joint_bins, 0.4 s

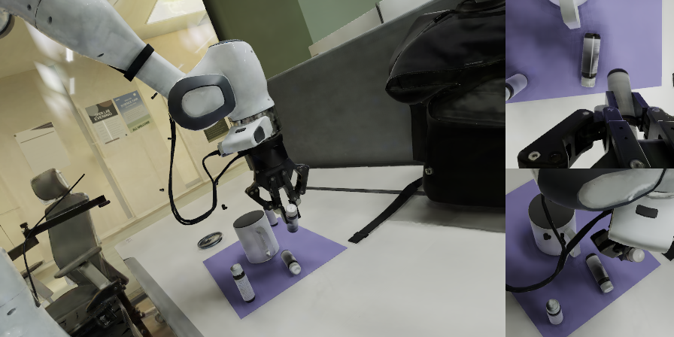R joints -19 20 -1 -129 8 148 81, 504 -180 120, 0 6 -100, 94 -33 -2, 22. Camera 174 -697 364, 48 85 -20, 76 -52 -38

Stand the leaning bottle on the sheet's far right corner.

177 155 98 160 73 103 214 0
